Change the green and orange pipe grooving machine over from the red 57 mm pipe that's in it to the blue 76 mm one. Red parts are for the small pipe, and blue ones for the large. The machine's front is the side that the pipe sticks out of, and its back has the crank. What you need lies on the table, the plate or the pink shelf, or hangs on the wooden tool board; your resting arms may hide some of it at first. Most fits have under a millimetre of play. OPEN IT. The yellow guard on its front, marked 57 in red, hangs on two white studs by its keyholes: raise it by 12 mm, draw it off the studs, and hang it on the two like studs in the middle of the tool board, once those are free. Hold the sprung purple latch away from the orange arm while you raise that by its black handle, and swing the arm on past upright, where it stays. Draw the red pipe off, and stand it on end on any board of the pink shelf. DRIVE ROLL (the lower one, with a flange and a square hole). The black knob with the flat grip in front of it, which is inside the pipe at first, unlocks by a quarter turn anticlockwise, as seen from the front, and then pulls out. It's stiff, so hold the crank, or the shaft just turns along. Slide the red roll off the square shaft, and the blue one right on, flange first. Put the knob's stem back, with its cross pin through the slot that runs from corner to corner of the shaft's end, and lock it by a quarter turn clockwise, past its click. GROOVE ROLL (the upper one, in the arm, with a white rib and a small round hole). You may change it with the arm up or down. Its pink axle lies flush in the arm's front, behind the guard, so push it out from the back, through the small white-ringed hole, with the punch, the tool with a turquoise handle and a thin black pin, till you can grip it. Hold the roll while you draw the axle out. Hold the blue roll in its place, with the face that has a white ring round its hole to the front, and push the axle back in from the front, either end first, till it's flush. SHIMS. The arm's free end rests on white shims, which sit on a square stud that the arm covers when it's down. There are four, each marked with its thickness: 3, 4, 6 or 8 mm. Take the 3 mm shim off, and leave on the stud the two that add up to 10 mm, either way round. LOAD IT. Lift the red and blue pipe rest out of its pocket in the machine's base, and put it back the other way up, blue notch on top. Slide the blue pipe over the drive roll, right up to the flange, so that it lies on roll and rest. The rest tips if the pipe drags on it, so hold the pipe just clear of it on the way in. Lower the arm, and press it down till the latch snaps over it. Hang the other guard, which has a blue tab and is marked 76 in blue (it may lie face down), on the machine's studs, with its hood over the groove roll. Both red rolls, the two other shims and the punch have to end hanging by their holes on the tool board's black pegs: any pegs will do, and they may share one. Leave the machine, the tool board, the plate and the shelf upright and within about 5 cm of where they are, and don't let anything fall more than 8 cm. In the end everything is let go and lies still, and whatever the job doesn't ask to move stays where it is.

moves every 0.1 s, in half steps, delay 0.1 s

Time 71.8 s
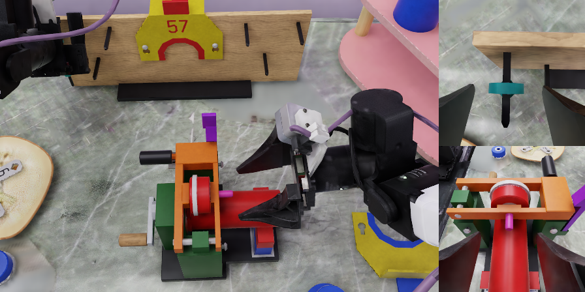C559 R505633311401516496496501600068 L427644383498561579600499503085

hold
hold
hold
hold
hold
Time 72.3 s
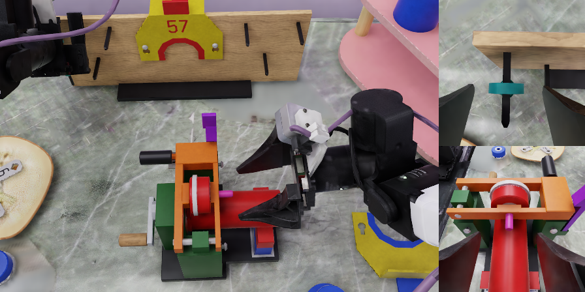C559 R505633311401516496496501600068 L427644383498561579600499503085

L504490486
L507478474
L506460454514510499500
L505438437529518497500
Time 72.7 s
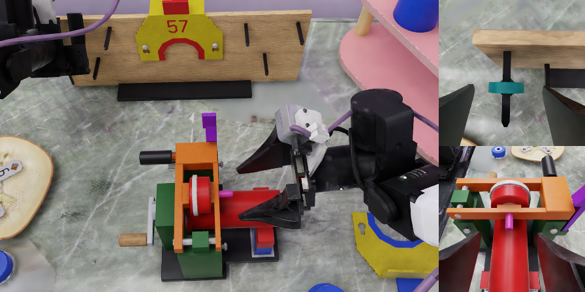C559 R505633311401516496496501600068 L427645383498561579600499503085

L499442416533520496500
L496444421536520497500
L490460424533518499500
L495478450523514500500
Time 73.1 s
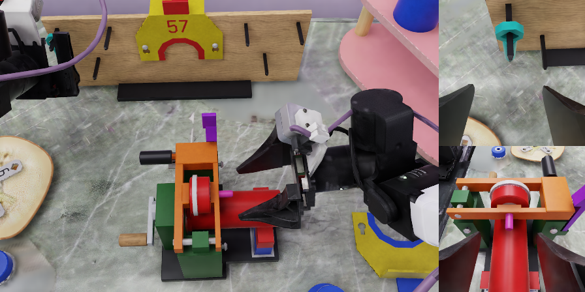C559 R505633311401516496496501600068 L426640371503555583600498497085

L499488444518514501500
L499492442517514499500
L495502417514514499500
L494494433514512499500
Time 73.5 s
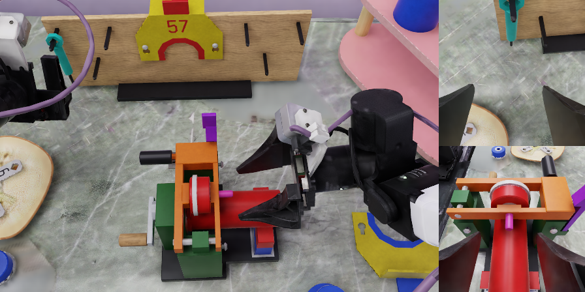C559 R505633311401516496496501600068 L424641359508550586600498492085

L498492434514512499500
L502500432513514497500
L499516413509516498500
L501514428507514499500
